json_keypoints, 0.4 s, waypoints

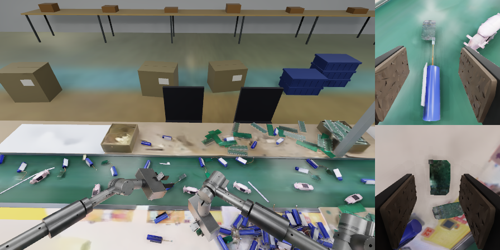R 374 -63 42, 1 0 -100, 86 52 0, 37. L 586 93 67, 44 -63 -64, -82 -57 -1, 43. Base. Camera 83 0 890, 75 -1 -66, -1 -100 0
{"right": {"points": [372.9, -62.9, 161.5, 349.2, -78.3, 41.5, 398.2, -48.7, 41.6]}, "left": {"points": [533.0, 168.2, 143.4, 560.0, 74.7, 66.4, 612.0, 110.7, 66.9]}, "base": [0.0, 0.0, 0.000]}

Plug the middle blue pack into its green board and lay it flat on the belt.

{"right": {"points": [372.8, -63.0, 161.5, 349.1, -78.3, 41.4, 398.2, -48.7, 41.7]}, "left": {"points": [530.1, 172.1, 166.3, 557.5, 78.8, 89.3, 608.9, 114.4, 89.8]}, "base": [-0.2, -0.2, 0.000]}
